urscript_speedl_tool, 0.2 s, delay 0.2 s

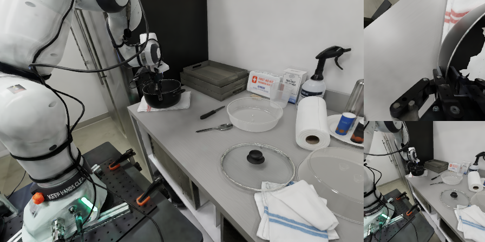R -178 444 947, -1 100 2, 0 -2 100, 15. Camera 540, -7 55 83, 99 12 0

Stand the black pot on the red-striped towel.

speedl(in_tool([-0.002, -0.001, -0.002, -0.01, -0.01, 0.03]), a=5)
rq_move(109)
